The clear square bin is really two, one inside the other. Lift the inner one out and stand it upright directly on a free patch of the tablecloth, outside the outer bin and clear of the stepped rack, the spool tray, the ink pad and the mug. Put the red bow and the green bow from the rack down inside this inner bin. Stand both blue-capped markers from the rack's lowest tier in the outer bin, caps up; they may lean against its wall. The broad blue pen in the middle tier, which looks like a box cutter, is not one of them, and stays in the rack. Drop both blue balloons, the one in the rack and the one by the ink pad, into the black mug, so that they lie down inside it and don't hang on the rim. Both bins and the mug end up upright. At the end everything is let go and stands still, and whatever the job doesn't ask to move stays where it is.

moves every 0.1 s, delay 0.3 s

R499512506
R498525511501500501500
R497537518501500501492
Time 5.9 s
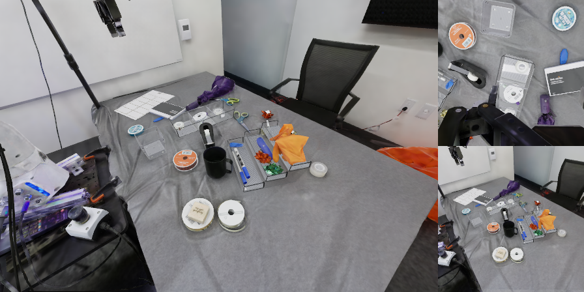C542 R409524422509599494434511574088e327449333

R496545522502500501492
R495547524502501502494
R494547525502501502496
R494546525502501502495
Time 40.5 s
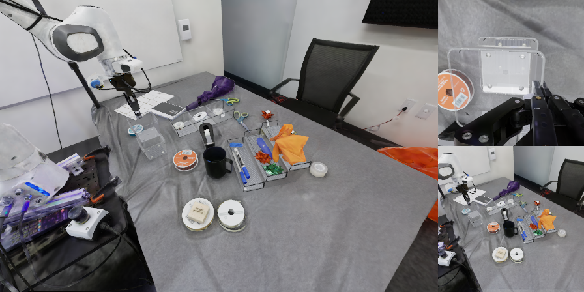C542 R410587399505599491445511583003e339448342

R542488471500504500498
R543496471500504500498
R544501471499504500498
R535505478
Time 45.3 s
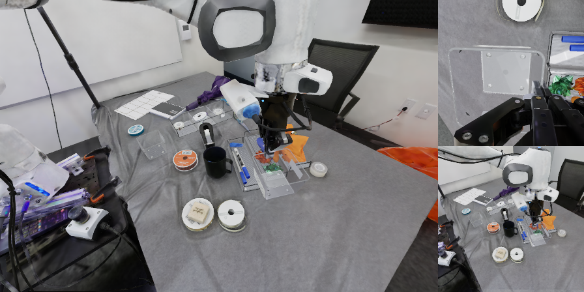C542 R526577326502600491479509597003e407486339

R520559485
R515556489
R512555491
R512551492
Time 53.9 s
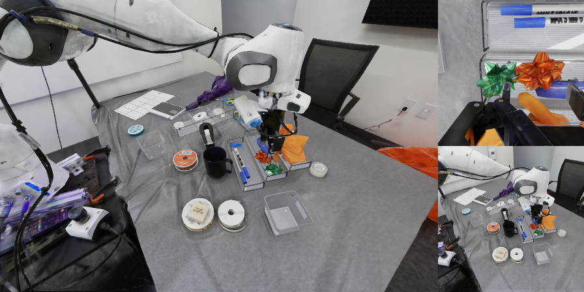C542 R532602358500600499482501598065e416505348

hold
R499498499
R499498500
hold
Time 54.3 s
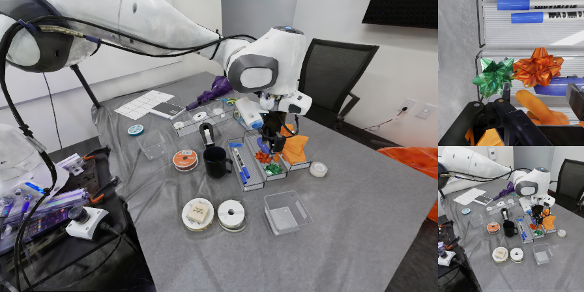C542 R534602358500600500482500598065e417507348

hold
hold
hold
hold
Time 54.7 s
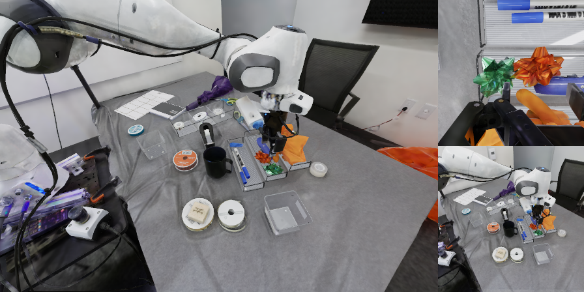C542 R534602359500600500481500598065e417508347

R496510501
R493518502
R493518502
R495520502
R498519502
R500516502
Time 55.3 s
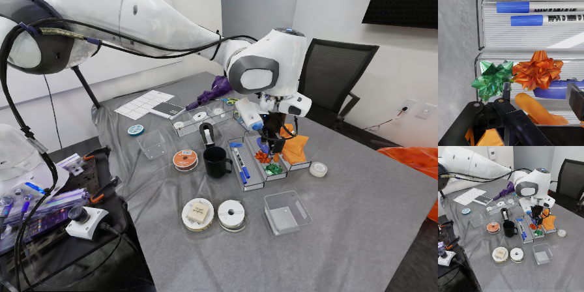C542 R532605359498600500481499598065e417508348

R501515502
R502513502500500497500
R503512501500500497500
R503511501500500497500
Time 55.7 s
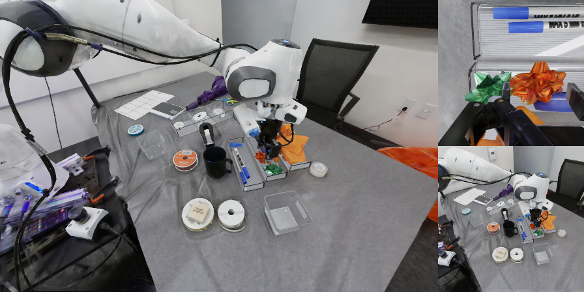C542 R531610359497600500481499598065e417509348

R503511501500500497500
R503511501499500497500
R503509501
R503506501
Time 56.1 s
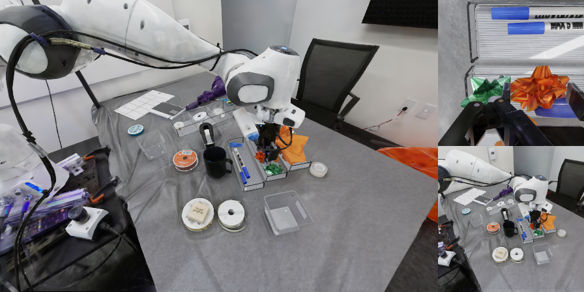C542 R530613359497600501481499598065e418510348

R504504501
R504502501500500497500
R504502501500500497500
R504502501
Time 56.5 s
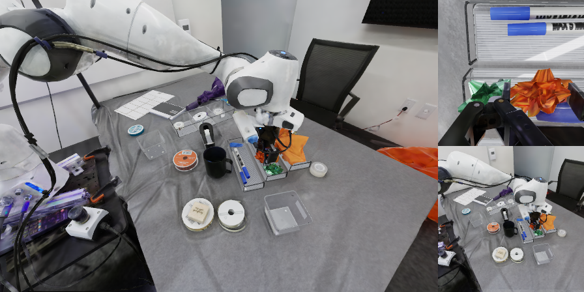C542 R530614359497600500481499598065e418511348

R502502501
hold
hold
hold
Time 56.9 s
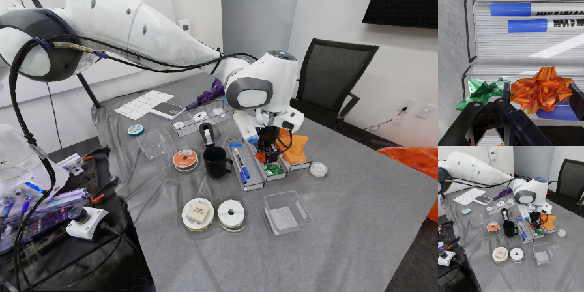C542 R531615359499600501481499598065e418511348

R498498499
R499497499
R499497499
R499497499
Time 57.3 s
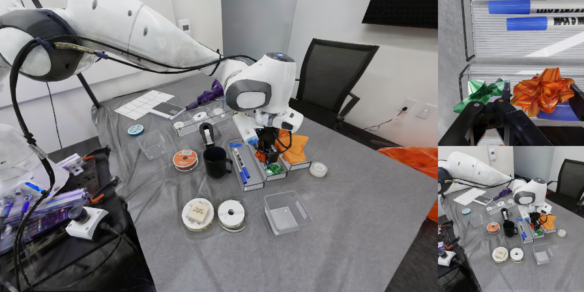C542 R532616360500600501481499598065e418511348

R498498499
R498498499
R498499499
hold
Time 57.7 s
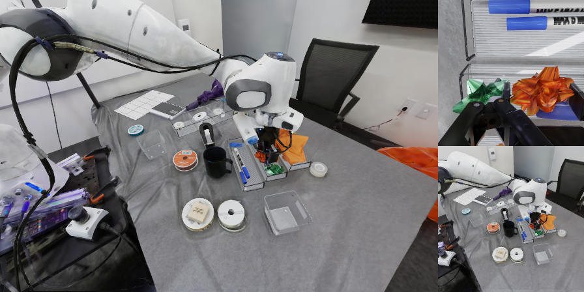C542 R532615360500600501481499598065e418511348

hold
hold
hold
hold
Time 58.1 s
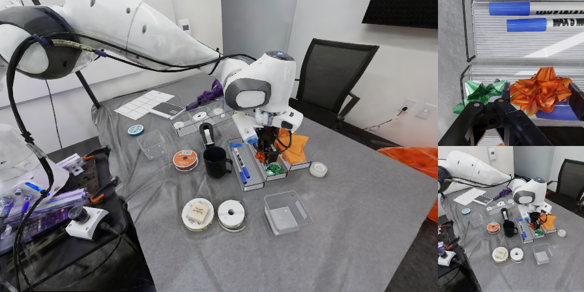C542 R531615359500600501481499598065e418510348

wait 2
R501500500499500500460
R501500500499500500460
R501500500499500500460
R501501500500500500460
R501501500500500500460
